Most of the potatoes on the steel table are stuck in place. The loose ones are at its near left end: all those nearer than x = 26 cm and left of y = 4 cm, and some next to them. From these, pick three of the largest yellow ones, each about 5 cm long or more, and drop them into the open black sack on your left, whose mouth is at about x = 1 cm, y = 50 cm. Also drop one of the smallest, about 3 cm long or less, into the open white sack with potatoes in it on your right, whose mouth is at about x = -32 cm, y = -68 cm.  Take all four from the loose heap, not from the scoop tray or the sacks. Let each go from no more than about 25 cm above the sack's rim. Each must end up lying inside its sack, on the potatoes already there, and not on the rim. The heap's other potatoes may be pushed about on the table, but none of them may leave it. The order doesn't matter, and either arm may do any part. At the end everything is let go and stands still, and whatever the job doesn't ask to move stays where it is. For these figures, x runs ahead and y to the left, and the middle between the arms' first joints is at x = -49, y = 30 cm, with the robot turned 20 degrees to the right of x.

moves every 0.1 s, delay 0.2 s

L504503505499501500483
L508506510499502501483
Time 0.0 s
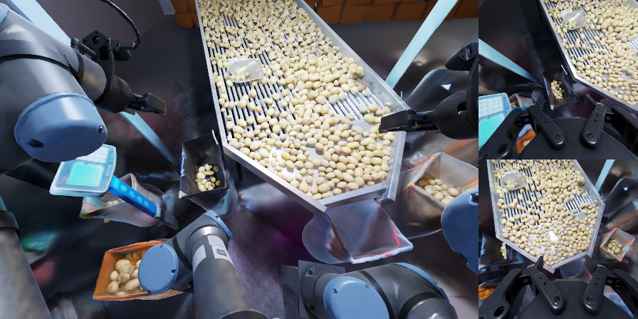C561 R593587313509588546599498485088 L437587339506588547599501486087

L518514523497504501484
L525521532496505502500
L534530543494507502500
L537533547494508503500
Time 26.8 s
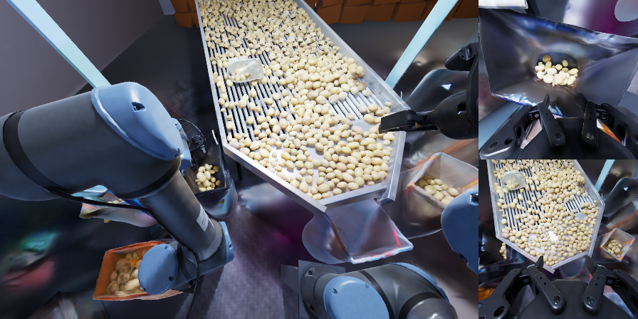C561 R593587313509588546599498485088 L431700355500600500543500410065

R495502504500501500460 L500494500500500500523
R491505508499501500460 L500489500500500500523
R479511519498503501460 L499474501500500500522
R470516526497504502463 L499464501500500500510
R457522536496505502478 L499454501
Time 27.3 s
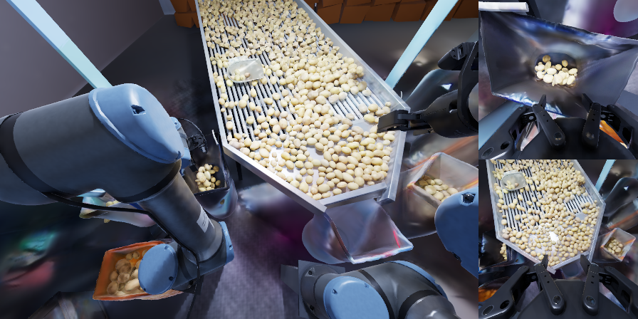C561 R590589316509589545599498484055 L431697355500600499543499410088

R453526540495506502488 L500452500
R450529544495507503500 L500453501
R450529543495508503500 L499455501
R450530543494509504500 L499467501
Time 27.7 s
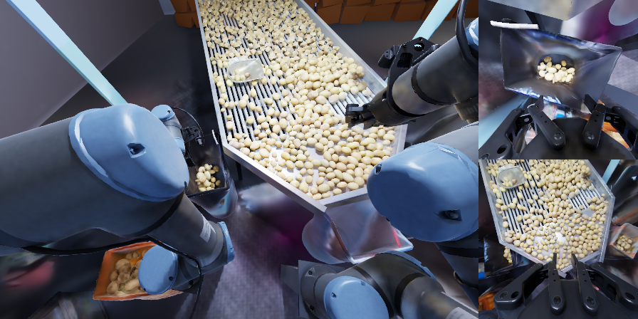C561 R574598330510591539597500476033 L431680355500600499543499410087

R450531543493510504500 L499477500
R451533542492511504500 L500490500
R450534541492510504500 L500495500
R451535541492511504500
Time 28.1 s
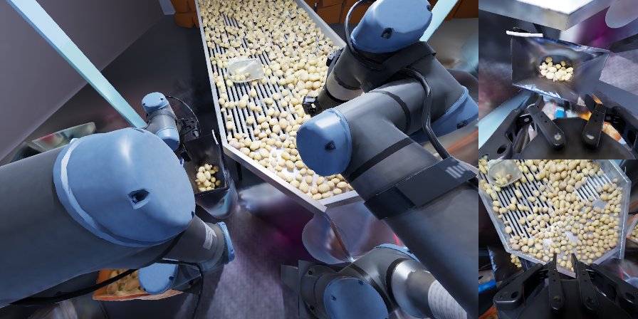C561 R556610346509595530593502464033 L431670355500600499543499410087

R451536541493511504500
R452537540492511504500
R452538540492510504500
R454540539492510504500
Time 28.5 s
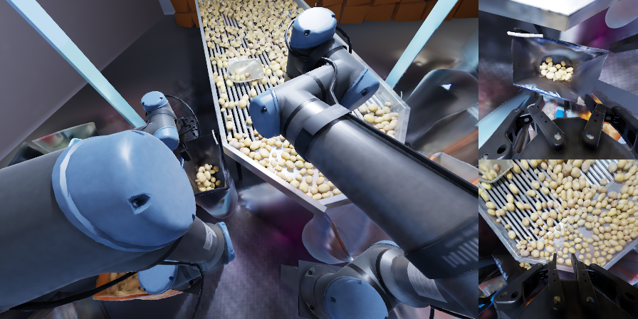C561 R538623361508598520587503451033 L431670355500600499543499410087

R454542538493510504500
R455543537493510504500
R455544537494509504500
R457546536494508503500
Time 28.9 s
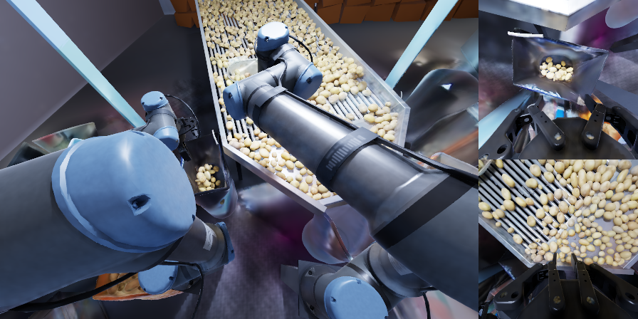C561 R521638375504599509580502440033 L431670355500600499543500410087

R457548536495507503500
R462544531496506502500
R467540527496505502500
R478528518497504501500
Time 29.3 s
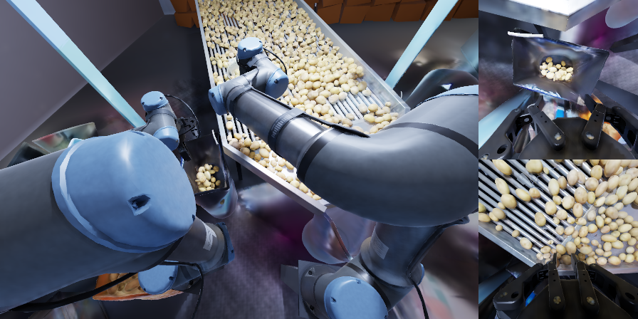C561 R506654389501600502574501433033 L431670355500600500543500410087

R486520512498503501500
R494509504
R497504502
hold
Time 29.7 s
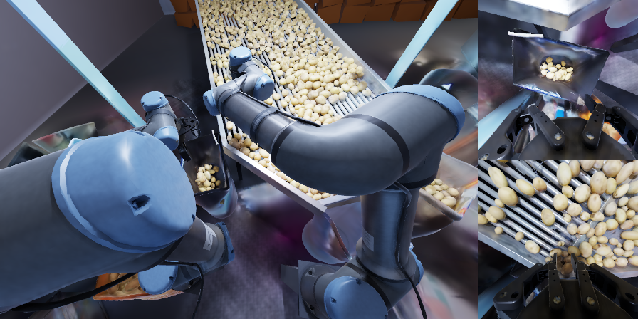C561 R500662394500600500571500430033 L431670355500600500543500410087

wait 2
R500505501500496500507
R500510501500492500507
R501524501500489500506
R502535500500489500500
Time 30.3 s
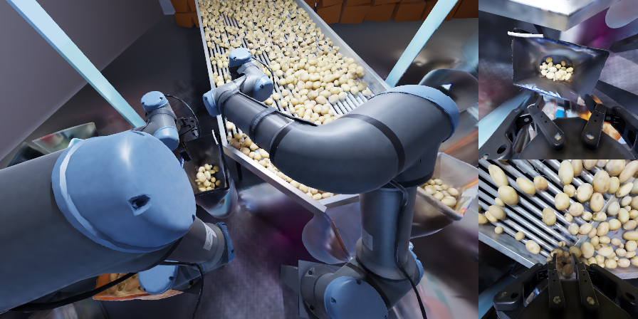C561 R500664394500600500574500433040 L431670355500600500543500410087

R502540500500493500500
R502536500500497500500
R501528500
R501520499
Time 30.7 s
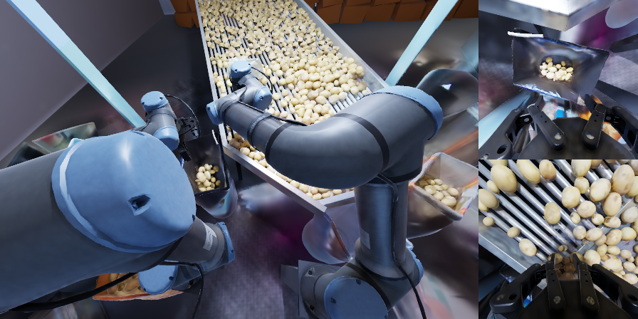C561 R500676394500600500580500440040 L431670355500600500543500410087

R501515499
R502514499
R501514500
R501514499
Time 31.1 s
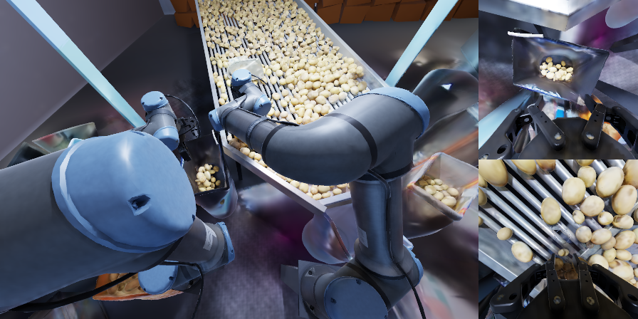C561 R500683394500600500580501440040 L431670355500600500543500410087

R501514499
R502514499
R501512500
R501510499
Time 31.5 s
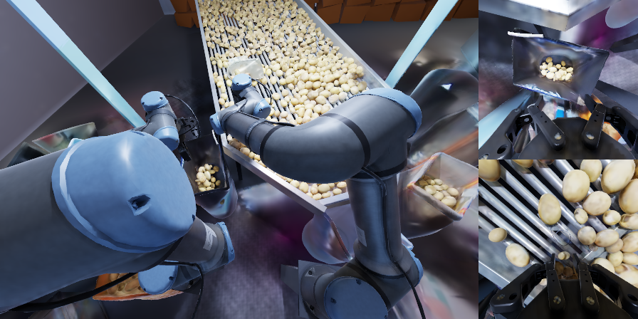C561 R500687394500600500580501440040 L431670355500600500543500410087

R501506499
R502504499
R501502500499500500495
R501502500499500500495
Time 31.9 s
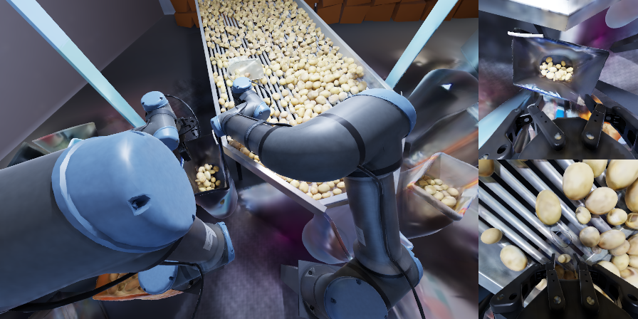C561 R500690394500600500580500440040 L431670355500600500543500410087

R501500500499500499461
R502499499500500499465
R501499500500500500467
R500498500500500500474
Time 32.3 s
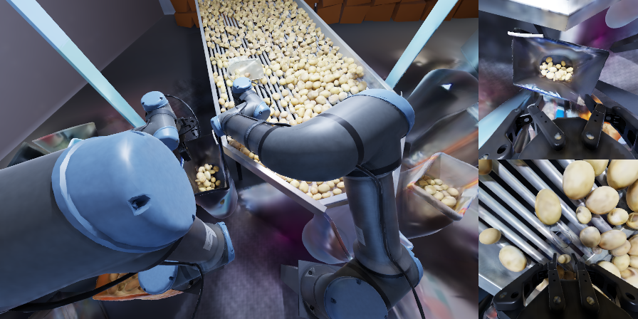C561 R500690394500600499580499440027 L431670355500600500543500410087

R499490500500500500474
R500482500500500500474
R499464500
R499451500
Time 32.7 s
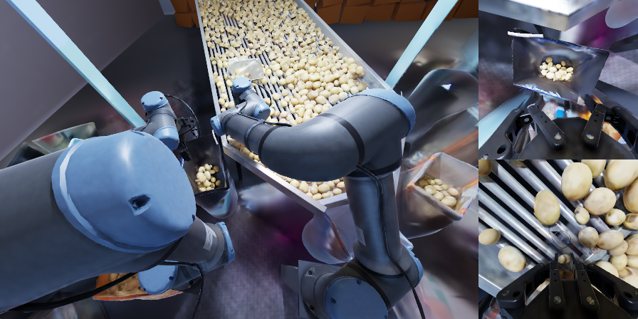C561 R501688394501600499580499440027 L431670355500600500543500410087

R499454501
R499466501
R500484501
R500491500
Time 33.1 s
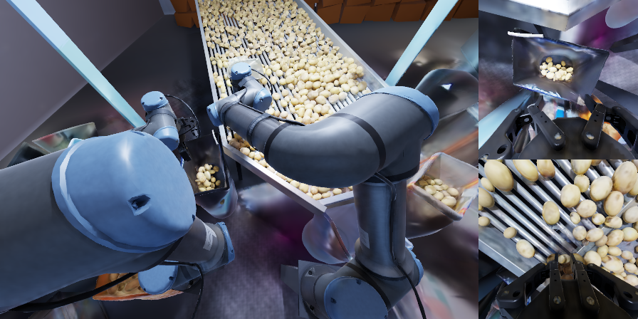C561 R500673394500600499580499440027 L431670355500600500543500410087

R500498500
R500498500
hold
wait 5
R505496498
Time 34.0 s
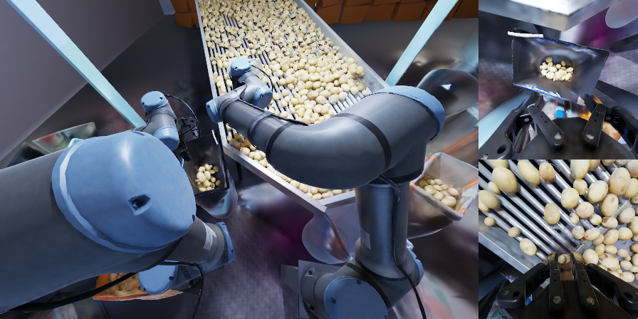C561 R500671394500600500580500441027 L431670355500600500543500410087

R511492497
R528485491
R542481487
R560479482
R569480480
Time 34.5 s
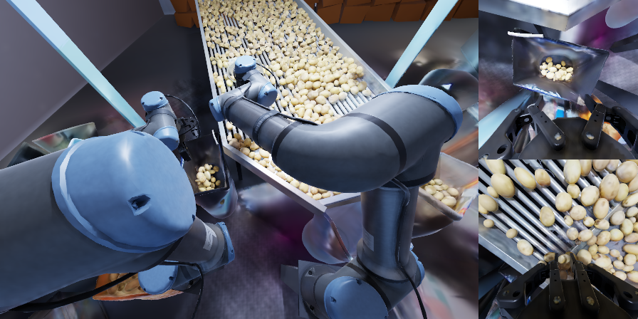C561 R509667391500600500580500441027 L431670355500600500543500410087

R575483478
R576484477
R576487477
R577487478
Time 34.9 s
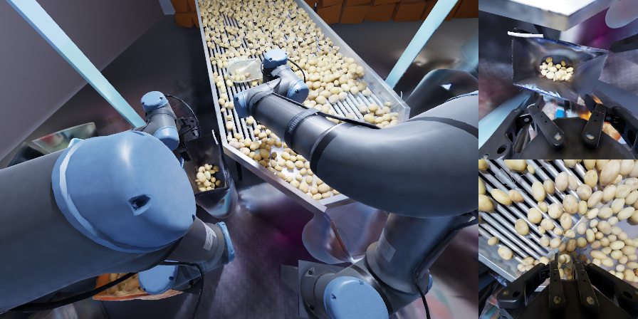C561 R535660383500600499580500441027 L431670355500600500543500410087

R576489478
R577489478
R576490476
R577490477
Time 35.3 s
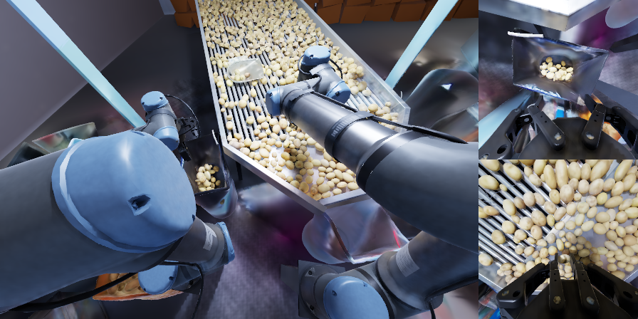C561 R564656375500600500580500441027 L431670355500600500543500410087

R577491476
R577492477
R577492476
R577492477
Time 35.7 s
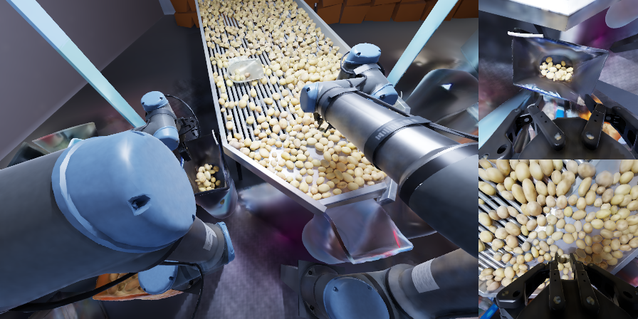C561 R592652366500600500580500441027 L431670355500600500543500410087

R577493476
R577493477
R578493477
R578494478
